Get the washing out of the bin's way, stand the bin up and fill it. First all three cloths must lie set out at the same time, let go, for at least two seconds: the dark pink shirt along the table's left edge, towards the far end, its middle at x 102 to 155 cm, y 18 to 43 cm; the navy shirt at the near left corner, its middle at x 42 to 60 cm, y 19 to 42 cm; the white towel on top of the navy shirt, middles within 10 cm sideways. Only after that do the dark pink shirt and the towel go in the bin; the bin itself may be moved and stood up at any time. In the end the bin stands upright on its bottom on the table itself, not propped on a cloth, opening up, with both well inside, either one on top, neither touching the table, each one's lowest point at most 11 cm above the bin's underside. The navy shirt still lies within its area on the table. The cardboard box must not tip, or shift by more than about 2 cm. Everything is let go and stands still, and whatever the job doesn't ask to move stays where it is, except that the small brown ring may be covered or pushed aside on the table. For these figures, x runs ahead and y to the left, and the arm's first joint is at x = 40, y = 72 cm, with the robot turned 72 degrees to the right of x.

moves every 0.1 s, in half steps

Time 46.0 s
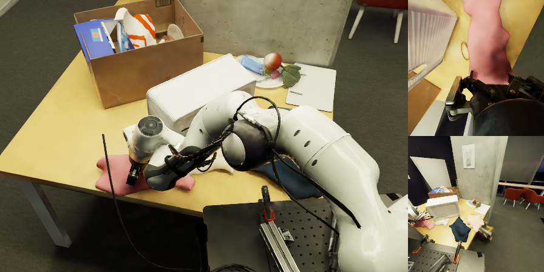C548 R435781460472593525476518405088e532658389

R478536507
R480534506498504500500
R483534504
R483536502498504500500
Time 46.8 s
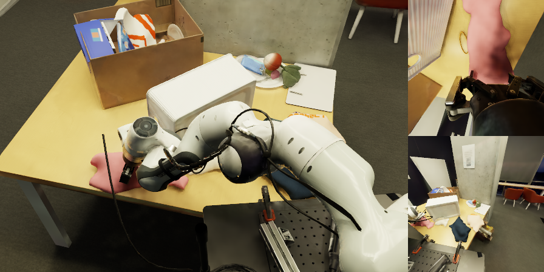C548 R429781462469591527474519406088e530665387

R507536496
R508536494
R510536492
R508532494
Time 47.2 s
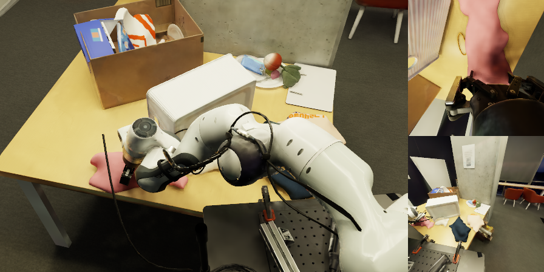C548 R430783461471592526473518405089e530667386

R506522499
R505512503
R508512502
R508512500
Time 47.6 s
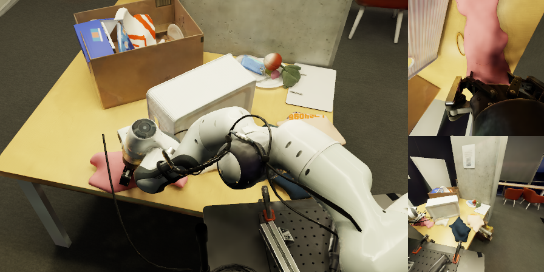C548 R429784462471592526473518405089e530669385

R508512500
R508512500
R507512498498506501500
R505512497495514503500
R503512495492524506500
R500512492489536510500
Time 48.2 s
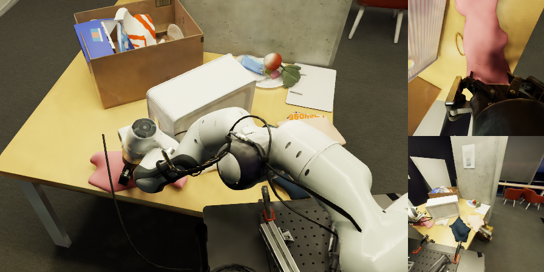C548 R429783462470592526469516406089e530669385

R498514489487540509500
R499516487487542509500
R501518486488536507500
R503518486490532506500
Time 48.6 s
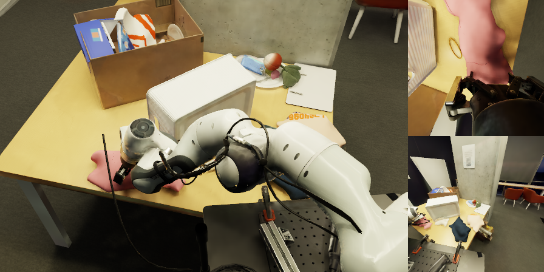C548 R427783461470592526454510412089e529669384

R507520487493524504500
R509520490493516502500
R511520490496512501500
R511520490496510501500
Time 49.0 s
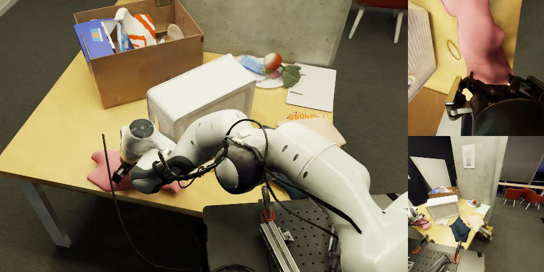C548 R427783461470592526450508414089e528669384

R511520490496510501500
R511520490496510501500
R511520490496508501500
R511520490496508499500
R521486480493506494500
R531452473490504489500
R553410461487502485500
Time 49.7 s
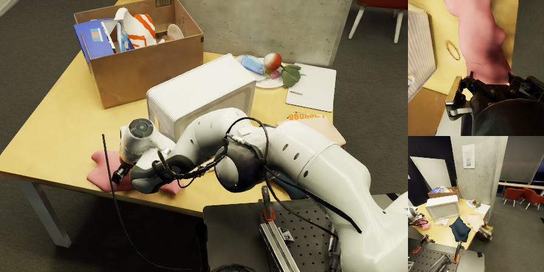C548 R427783460470592525450507414089e528668384

R572372456484500480500
R570382465486502482500
R601382456486502480500
R627390444484500480500
